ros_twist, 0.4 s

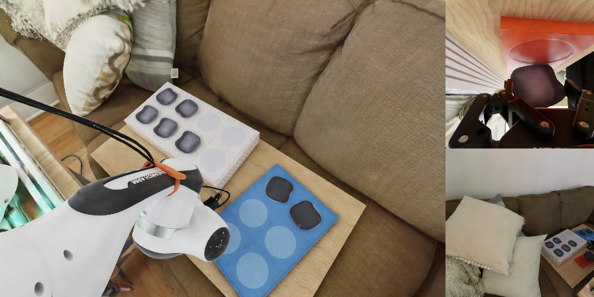R 267 -143 239, -4 85 -53, -100 -5 -1, 78. Camera 278 -518 880, 30 42 -86, 70 -71 -11

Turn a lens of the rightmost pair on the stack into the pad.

twist: {linear: {x: -0.001, y: -0.024, z: -0.025}, angular: {x: -0.20, y: 0.00, z: 0.00}}
gripper: {position: 0.039}
